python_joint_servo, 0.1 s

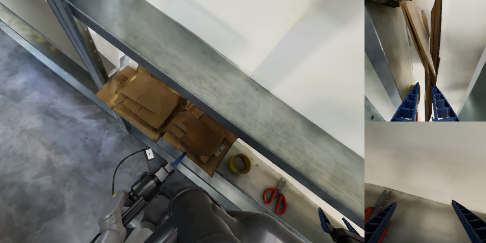R joints 19 -23 -34 -142 123 -72 70, 337 -327 124, 77 19 -60, 26 -97 2, 101. L joints 63 21 1 -111 -9 -52 -27, 162 295 89, 99 -16 -4, 4 -1 100, 22. Camera 8 333 735, 38 8 -92, 59 -79 18
right.servo_j([0.327, -0.395, -0.588, -2.473, 2.154, -1.248, 1.223])
right.gripper.move(0.101)
left.servo_j([1.095, 0.362, 0.020, -1.935, -0.160, -0.906, -0.464])
left.gripper.move(0.022)

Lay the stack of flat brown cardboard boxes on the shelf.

left.servo_j([1.027, 0.298, -0.054, -1.830, -0.206, -0.933, -0.405])
left.gripper.move(0.000)
